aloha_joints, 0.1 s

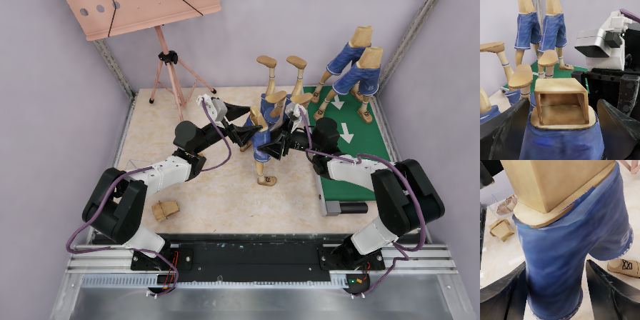R joints 21 92 43 49 -52 16, 329 -31 198, 30 96 0, 92 -28 -28, 58. L joints -28 91 48 64 35 -11, 348 4 297, 40 -87 29, -91 -42 -2, 69. Camera -117 19 860, 50 3 -87, 0 -100 -4
[-0.492, 1.586, 0.836, 1.111, 0.619, -0.195, 0.75, 0.372, 1.613, 0.747, 0.854, -0.903, 0.273, 0.63]

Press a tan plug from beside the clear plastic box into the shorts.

[-0.432, 1.449, 0.761, 1.085, 0.660, -0.238, 0.75, 0.374, 1.609, 0.753, 0.850, -0.905, 0.267, 0.19]
